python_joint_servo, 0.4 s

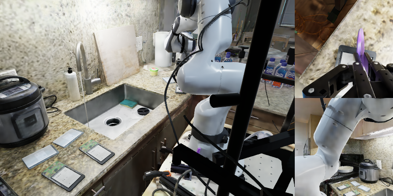R joints -64 34 3 -103 1 117 -3, 274 -488 35, -12 32 -94, 86 51 6, 12. Camera -89 639 577, 42 -78 -47, -88 -48 0
arm.servo_j([-1.115, 0.595, 0.047, -1.795, 0.020, 2.049, -0.058])
arm.gripper.move(0.012)

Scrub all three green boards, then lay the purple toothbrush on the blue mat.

arm.servo_j([-1.088, 0.586, 0.013, -1.815, 0.048, 2.058, 0.300])
arm.gripper.move(0.000)
